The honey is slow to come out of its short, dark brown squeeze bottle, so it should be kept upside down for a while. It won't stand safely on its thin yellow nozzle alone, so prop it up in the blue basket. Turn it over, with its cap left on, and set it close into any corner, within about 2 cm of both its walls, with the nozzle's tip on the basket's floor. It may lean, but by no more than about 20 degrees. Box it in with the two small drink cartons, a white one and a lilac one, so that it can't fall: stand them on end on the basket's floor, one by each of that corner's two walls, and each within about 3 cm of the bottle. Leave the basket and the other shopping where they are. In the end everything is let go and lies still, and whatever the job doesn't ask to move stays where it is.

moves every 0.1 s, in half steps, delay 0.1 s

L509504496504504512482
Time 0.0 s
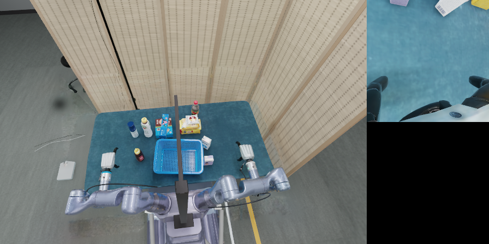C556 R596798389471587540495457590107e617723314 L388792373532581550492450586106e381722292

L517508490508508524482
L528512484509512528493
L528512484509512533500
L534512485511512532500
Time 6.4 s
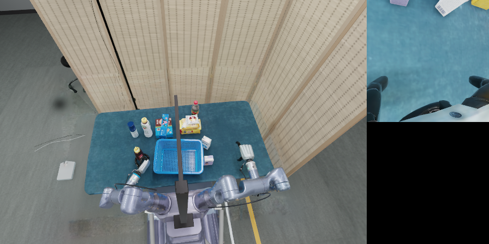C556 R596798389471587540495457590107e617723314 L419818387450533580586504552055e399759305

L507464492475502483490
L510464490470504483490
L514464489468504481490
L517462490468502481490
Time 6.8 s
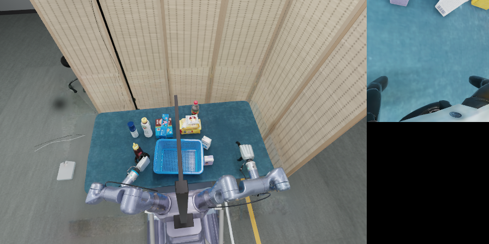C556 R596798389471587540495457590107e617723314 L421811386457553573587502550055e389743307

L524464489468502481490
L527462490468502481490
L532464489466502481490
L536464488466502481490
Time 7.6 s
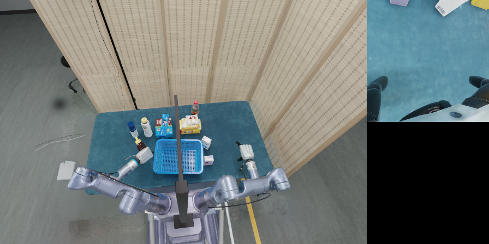C556 R596798389471587540495457590107e617723314 L434795381482591538587497550054e386706315

L549468489468502481490
L549470489467502482490
L549472489470502483490
L553474488470502483490
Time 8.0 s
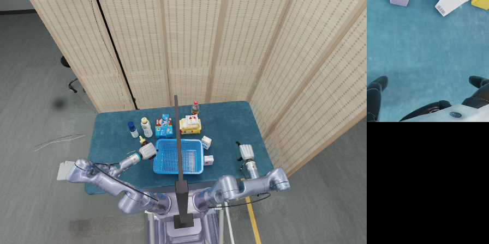C556 R596798389471587540495457590107e617723314 L445788379497599515586495551054e391693319

L555478487470502483490
L554478489470504483490
L554480489470502483490
L553482491472502483490
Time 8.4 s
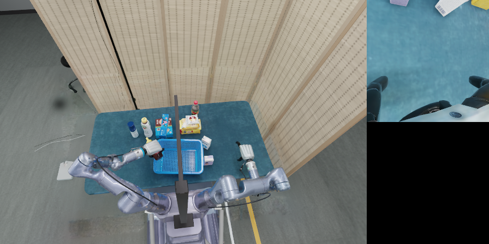C556 R596798389471587540495457590107e617723314 L457783376514599491584493553054e396686322

L555486487470502483490
L553488488470502483490
L556486488471502481490
L556486488471502481490
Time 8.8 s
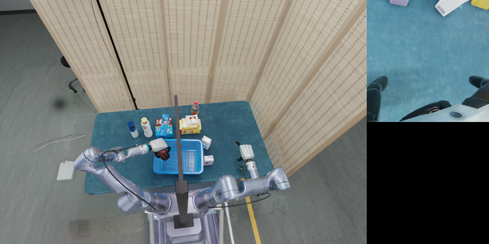C556 R596798389471587540495457590107e617723314 L469779374529591469583493555054e401684328

L560486487470502480490
L559488489470502480490
L559490489470500480490
L559490489468500481490
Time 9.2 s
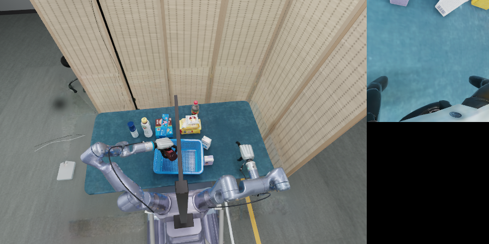C556 R596798389471587540495457590107e617723314 L482775371542576450582492557054e406686335

L559490486467500479490
L558490487469502478490
L558492487469500478490
L556492488470500480490
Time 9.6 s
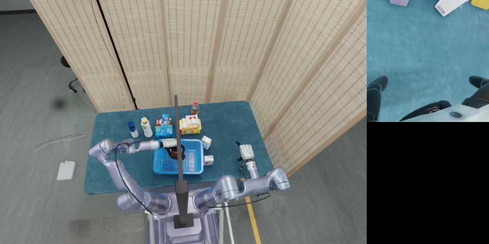C556 R596798389471587540495457590107e617723314 L494772369553554434581493559054e411692342

L556492488469500478490
L557492490469500478490
L554494489469500478490
L552492489469500478490
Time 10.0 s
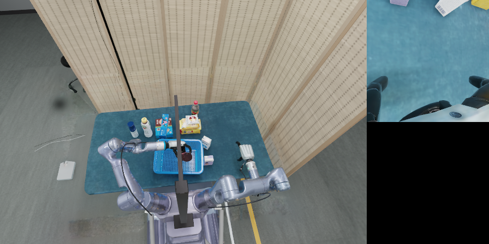C556 R596798389471587540495457590107e617723314 L505771366559529425579494560054e416700348

L531496495480500487490
L526498495484500489490
L529498496480498487490
L527500493483498488490
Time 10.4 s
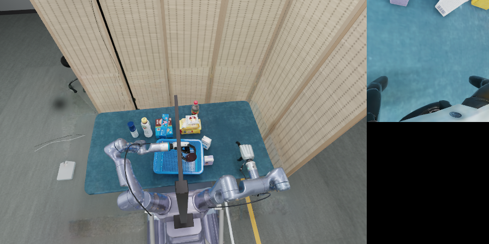C556 R596798389471587540495457590107e617723314 L512770365561511422579495561054e420708351

L522500496484498489490
L520502500484498489490
L519502498488500491490
L514502499490500493490
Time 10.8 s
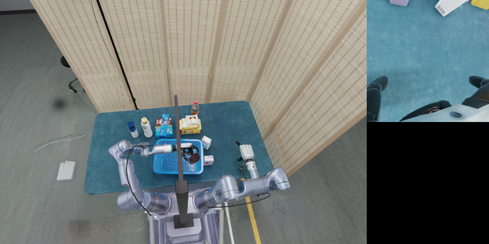C556 R596798389471587540495457590107e617723314 L517770364562499421578496562054e422714353

L513502498490498493490
L513506498490498493490
L512508499488498494490
L508506501492500496490
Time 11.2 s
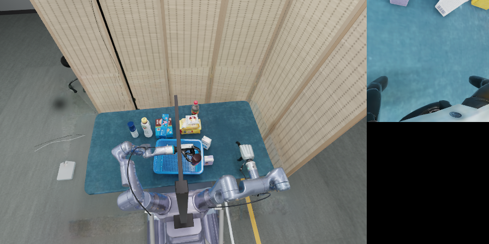C556 R596798389471587540495457590107e617723314 L520771363562491422578496562054e424719353

L503502500
hold
hold
hold
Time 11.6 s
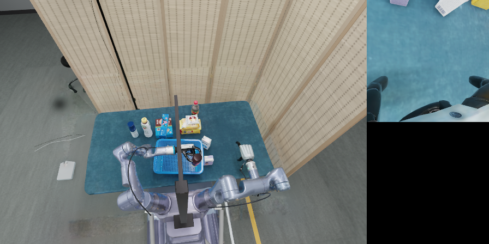C556 R596798389471587540495457590107e617723314 L520771363562488422578496562054e425721353

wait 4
L502530499506498508490
L503560498512498513490
L502556499508498511490
L504554499502498506490
L504556499
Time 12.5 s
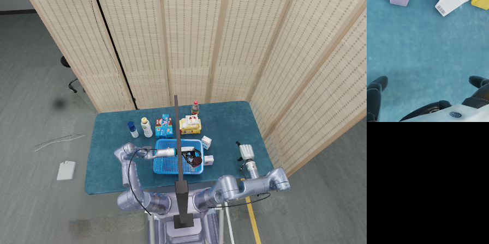C556 R596798389471587540495457590107e617723314 L521781362563497422578497563054e426724353

L504556495
L502538496
L505528496
L505526496
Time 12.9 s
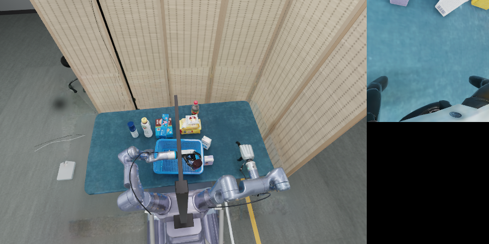C556 R596798389471587540495457590107e617723314 L522790362563497422578498563054e429732352

L504524495
L502520496
L503516498
L502510499
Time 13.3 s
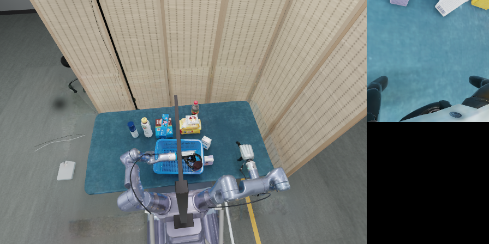C556 R596798389471587540495457590107e617723314 L523795361563497422578498563054e430737351

L500510500
L500512500
L502516499
L500510497
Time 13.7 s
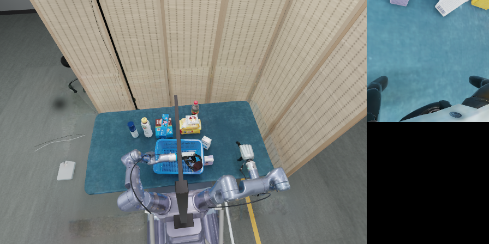C556 R596798389471587540495457590107e617723314 L523797361563497422578498563054e431739351

L499510498
L499508498
L499508498
L497508500
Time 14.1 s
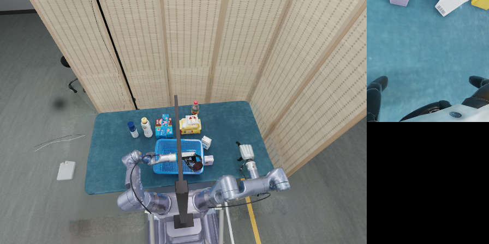C556 R596798389471587540495457590107e616723314 L523797361563496422578498563054e431740350

L497508500
L497508500
L497506500
L499506498
L500506500
L498504501
L498504501
L498504501
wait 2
R470506497497502492470 L500502500501500502531
R442512493495504486470 L500502500501500502531
R428512494494504492491 L500502500500500500520
R432512493492506493500 L498484507501500494506
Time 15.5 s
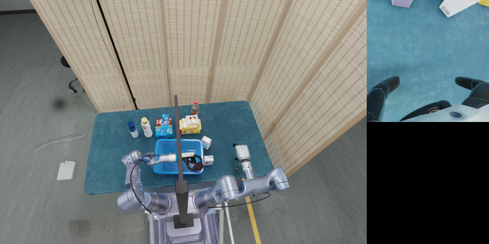C556 R589800387479590538493460591076e616725314 L523799361563498422578499563072e431740351

R430512493493506490500 L491482514
R424512492492506489500 L486486521
R449508495495504496500 L491490512
R446506495493504498500 L490480513
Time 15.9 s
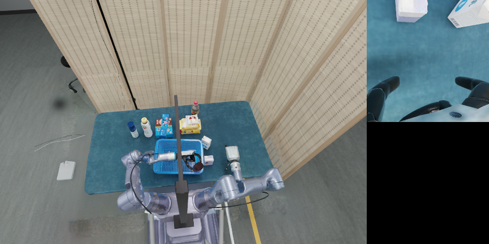C556 R576803386489593534493465593076e614733317 L521797364563497423577498563073e431739351

R442510493490506487500 L486466518
R418510491488504491500 L483460525
R448508494492504496500 L491472514
R448506494490504497500 L469478508506494505500
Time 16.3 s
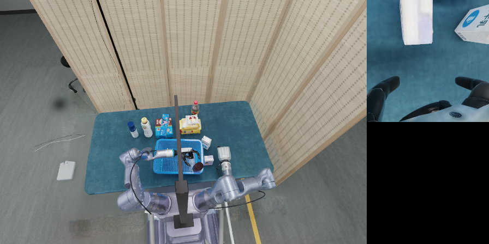C556 R565805384498596528492472596076e609743321 L518792367563497423577498563073e428734352

R443508490484506489500 L445476503511488512500
R427508489484504495500 L438474514510482510500
R443506490484502495500 L438476511510482510500
R456506491482502496500 L433478507511482512500
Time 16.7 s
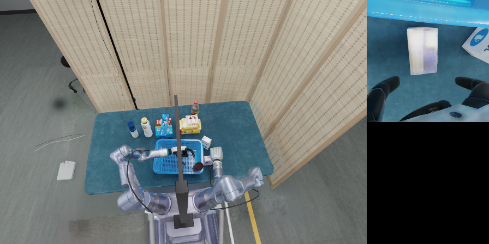C556 R554807382507598518493483598076e600754327 L507789368569509428572499569073e419724350

R457504489480502497500 L430478510511480512500
R474502495489502498500 L430480507512480513500
R489500498 L429482505512480513500
L434482505511480512500
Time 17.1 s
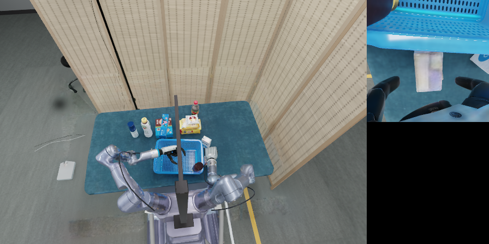C556 R547808381509599508493493600076e592759332 L493786369575523439563498577073e407713344

L441486504510482510500
L451486504509484508500
L460488503509486508500
L467490502505490506500
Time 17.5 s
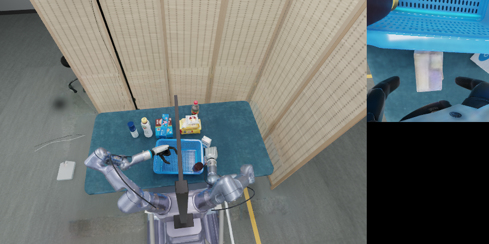C556 R547808381509599508494493600076e592759332 L481784369579534450555497584073e399706337

L480492503502494503500
Re502506489 L484494502505494504500
Re502506489 L486494501504494502500
L485492504503494500500
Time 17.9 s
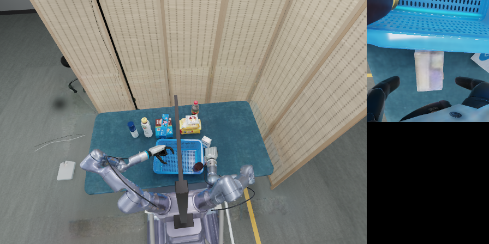C556 R548808380510599508494493600076e592760331 L477783369580539454551496586073e397703333

L487494502504494502500
L487494502504494502500
L487492502504494502500
L488492504504496502500
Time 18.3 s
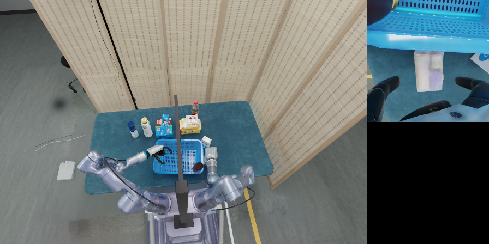C556 R547808380509599508494493600076e592760331 L473783369580542458548496587073e395702331

L494492502
L500494503
L503496500
L503496500
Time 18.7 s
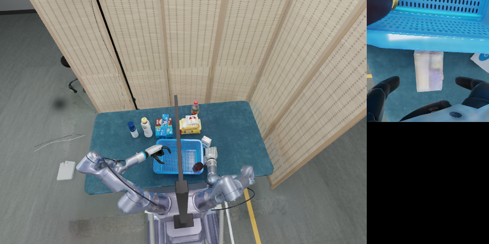C556 R548808381509599508494493600076e592760330 L472783369580543459547495588073e395701330

L503496500
L504496502
L501496502
hold
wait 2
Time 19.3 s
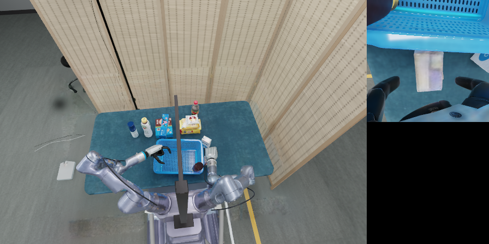C556 R548808381509599508494493600076e592760330 L472782369581543459547495588073e395701330

hold
R501516502
R501534504
R503540500
R502534499
R500520497
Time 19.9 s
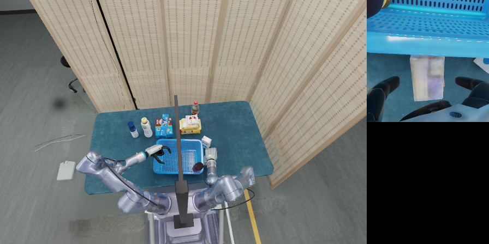C556 R548813381509599508494492600076e593761329 L472782369581543459547495588073e395701330

R499510498500500500484
R500508500500500500484
R499508498500500500460
R499504498500500500460
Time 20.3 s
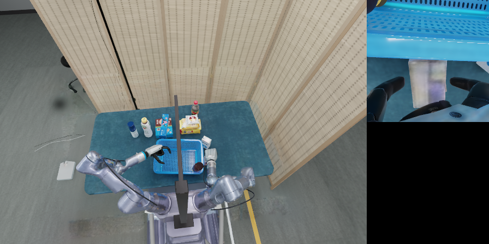C556 R548816381509599508494492600051e592761328 L472782369581543459547495588073e395701330

R499502498500498500482
R499500498498498501486
R499500498498500501486
R499500498500500500486
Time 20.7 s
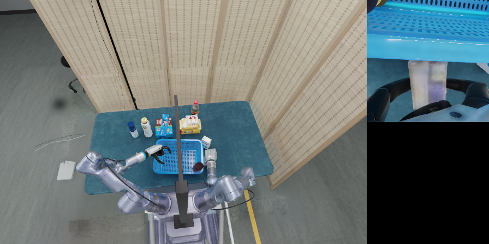C556 R548816381509599508494492600037e593761328 L472782369581543459547495588073e395701330

R500480500
R500460500
R501468504
R501488502
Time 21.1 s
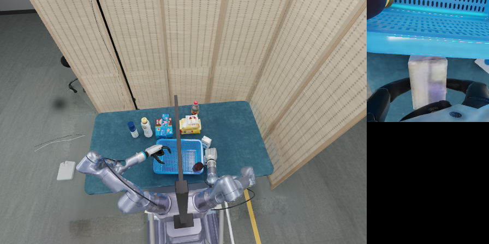C556 R548812381509599508493493600037e593760329 L472782369581543459547495588073e395701330

hold
hold
R501496502
R501496502
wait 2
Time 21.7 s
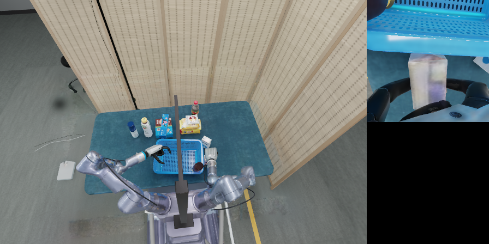C556 R548811381509599508493493600037e594759329 L472782369581543459547495588073e395701330

hold
R508494517509486498490
R514488529516472495490
R524480532516464491490
R523474530513462490490
R521464529510462490490
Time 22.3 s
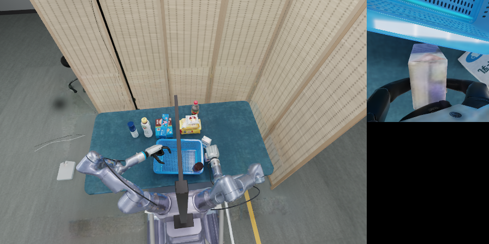C556 R550807387508598520475483595037e603747330 L472782369581543459547495588073e395701330

R521458524506460491490
R513448520503460490490
R510446517500460487490
R500444513499460488490
